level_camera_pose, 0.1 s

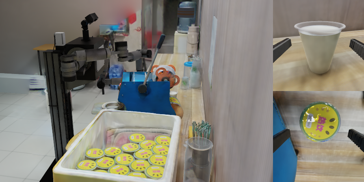R 29 706 1840, 5 100 0, 13 0 99, 92. L 250 786 2094, 88 10 -46, -47 1 -88, 92. Camera 870, 0 34 94, 100 0 0
R507677710505600500513500599092 L562697774588510454453501412092

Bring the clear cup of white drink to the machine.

R507674710505600500513500599092 L562697774588510453453501412092
